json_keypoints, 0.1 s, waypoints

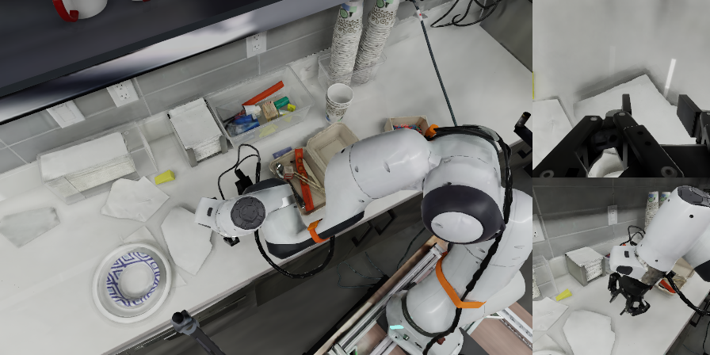R 545 279 96, 40 5 -91, -91 14 -39, 47. Camera 173 421 1119, 34 -30 -89, -65 -76 1
{"arm": {"points": [496.1, 273.0, 205.9, 575.2, 274.6, 109.6, 513.9, 284.3, 83.1]}}

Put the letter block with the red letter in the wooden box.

{"arm": {"points": [502.3, 220.1, 209.4, 571.8, 222.6, 106.0, 509.2, 236.0, 86.0]}}
